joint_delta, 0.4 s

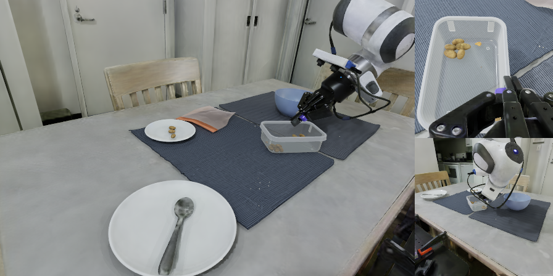R joints -29 28 3 -129 73 135 30, 512 -108 53, 38 60 -71, 84 -54 0, 4. Camera 194 504 324, 66 -59 -47, -65 -76 5

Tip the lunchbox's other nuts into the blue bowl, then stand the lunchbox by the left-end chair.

R501495498496495496507496
